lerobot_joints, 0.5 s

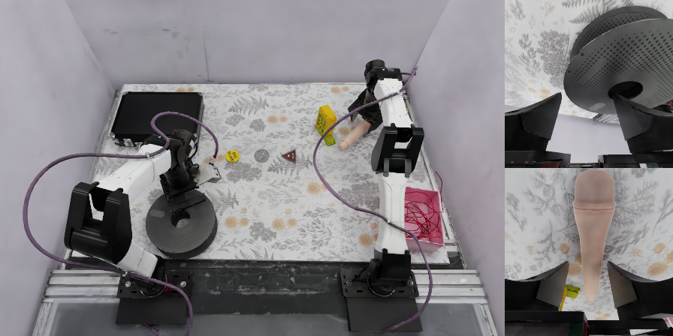R joints -4 155 150 -72 10 42, 541 -352 37, 22 -20 -95, -72 -69 -3, 65. L joints -16 87 58 -60 0 51, 232 267 81, 1 0 -100, -92 -39 -1, 90. Camera -181 22 943, 51 1 -86, 0 -100 -2
{"right_j1.pos": -4.1, "right_j2.pos": 155.0, "right_j3.pos": 150.2, "right_j4.pos": -71.6, "right_j5.pos": 9.8, "right_j6.pos": 41.5, "right_grip.pos": 72, "left_j1.pos": -16.0, "left_j2.pos": 87.4, "left_j3.pos": 58.3, "left_j4.pos": -60.2, "left_j5.pos": 0.1, "left_j6.pos": 50.9, "left_grip.pos": 99}

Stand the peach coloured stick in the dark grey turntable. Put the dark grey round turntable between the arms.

{"right_j1.pos": -4.4, "right_j2.pos": 157.9, "right_j3.pos": 151.8, "right_j4.pos": -73.2, "right_j5.pos": 9.5, "right_j6.pos": 41.9, "right_grip.pos": 70, "left_j1.pos": -16.2, "left_j2.pos": 88.6, "left_j3.pos": 55.7, "left_j4.pos": -56.6, "left_j5.pos": -0.1, "left_j6.pos": 50.8, "left_grip.pos": 100}
